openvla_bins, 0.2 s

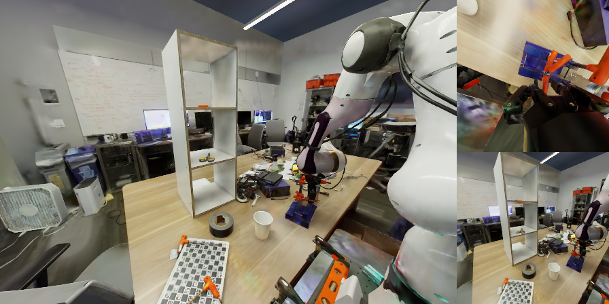R 443 255 781, 7 93 36, 41 -36 84, 37. Camera 602, -1 -96 -28

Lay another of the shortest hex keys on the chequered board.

128 128 128 128 128 128 118
